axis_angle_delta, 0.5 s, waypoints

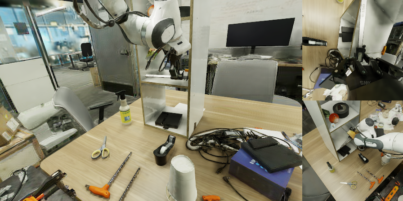R 790 -16 362, 44 10 -89, 87 21 45, 30. Camera 118 -332 563, 74 54 -41, 56 -83 -7

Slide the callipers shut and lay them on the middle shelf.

position: 0.7 -0.9 0.0; rotation: 0.46 -0.71 0.54 1.4; gripper: 0.0
